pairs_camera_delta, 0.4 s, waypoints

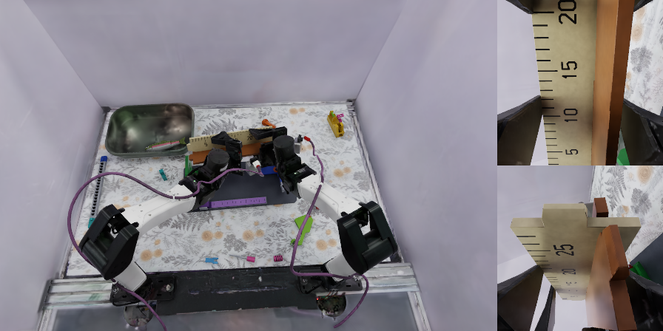R 21 -86 921, -35 -57 75, 7 78 62, 80. L -76 -71 912, 34 -60 72, 6 78 62, 80. Camera 966, 1 -48 -88

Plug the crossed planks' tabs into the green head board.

R: position x=+0 y=-1 z=+0 rotation rx=+0.0 ry=+0.1 rz=+0.3 grip=-35 | L: rotation rx=+0.1 ry=+0.1 rz=-0.5 grip=-41
